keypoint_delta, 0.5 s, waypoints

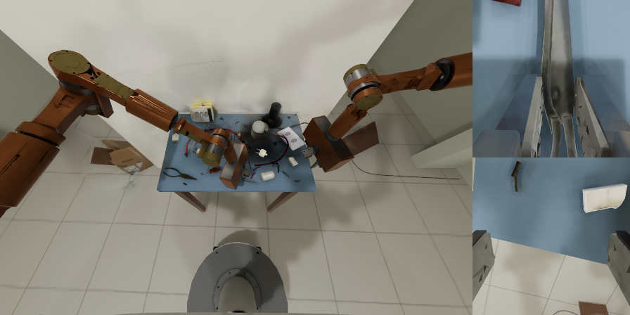R 277 506 260, 0 100 1, -26 -1 97, 49. L 19 621 230, 23 97 -8, -33 0 -94, 12. Base. Head 0 62. Camera 640, 0 88 47, 100 0 0

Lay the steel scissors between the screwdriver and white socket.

R500500500500500500500500500 L501503499495499487504499513 E500500
